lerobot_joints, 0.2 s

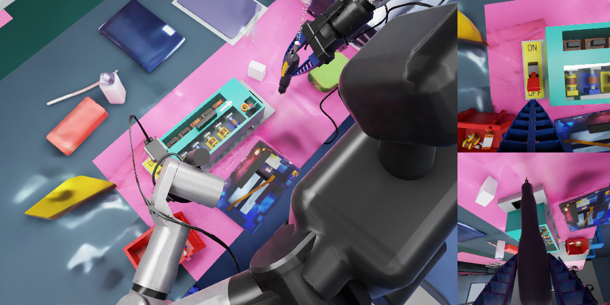R joints -33 -96 55 -113 -133 29 15, 337 -227 214, 26 59 -76, -92 40 1, 42. L joints -32 58 -46 -125 36 81 32, 360 197 136, 38 -3 -93, -9 -100 0, 0. Camera 62 298 1150, 23 -24 -94, -73 -69 0
{"right_j1.pos": -32.7, "right_j2.pos": -95.8, "right_j3.pos": 55.5, "right_j4.pos": -113.1, "right_j5.pos": -133.2, "right_j6.pos": 29.2, "right_j7.pos": 15.1, "right_grip.pos": 41, "left_j1.pos": -31.8, "left_j2.pos": 58.1, "left_j3.pos": -45.6, "left_j4.pos": -125.0, "left_j5.pos": 36.1, "left_j6.pos": 81.4, "left_j7.pos": 31.7, "left_grip.pos": 0}

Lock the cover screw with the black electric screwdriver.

{"right_j1.pos": -32.7, "right_j2.pos": -95.8, "right_j3.pos": 55.5, "right_j4.pos": -113.1, "right_j5.pos": -133.2, "right_j6.pos": 29.2, "right_j7.pos": 15.1, "right_grip.pos": 0, "left_j1.pos": -30.4, "left_j2.pos": 57.6, "left_j3.pos": -45.6, "left_j4.pos": -125.4, "left_j5.pos": 34.8, "left_j6.pos": 82.1, "left_j7.pos": 29.8, "left_grip.pos": 0}
